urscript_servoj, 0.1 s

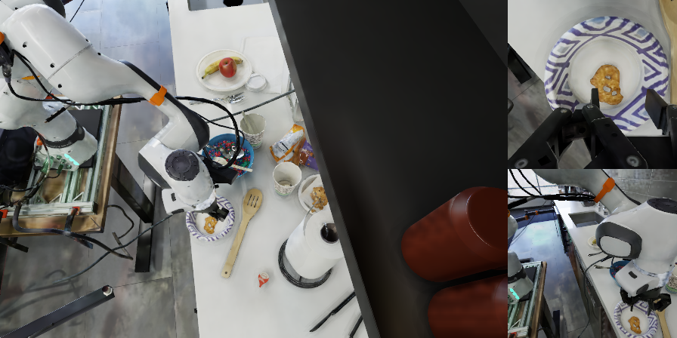R joints -19 18 -16 -118 13 136 77, 499 -326 86, 6 5 -100, 85 -52 3, 50. Camera 600 -656 1010, 4 45 -89, 100 -6 1
servoj([-0.3331, 0.3108, -0.2747, -2.0558, 0.2261, 2.3782, 1.3516])
rq_move(110)

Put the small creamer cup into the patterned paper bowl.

servoj([-0.3811, 0.3348, -0.2488, -1.9443, 0.1619, 2.3038, 0.9200])
rq_move(100)
